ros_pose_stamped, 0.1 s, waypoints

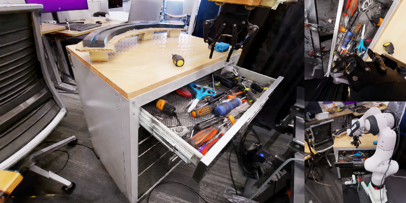R 485 125 58, -1 -1 -100, 96 26 -1, 42. Camera 341 602 201, 52 -62 -59, -74 -67 6
pose: {position: {x: 0.4851, y: 0.1254, z: 0.0581}, orientation: {x: -0.606, y: -0.795, z: 0.008, w: 0.001}}
gripper: {position: 0.0420}

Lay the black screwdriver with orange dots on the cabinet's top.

pose: {position: {x: 0.4535, y: 0.1757, z: 0.0076}, orientation: {x: -0.762, y: -0.648, z: 0.001, w: 0.001}}
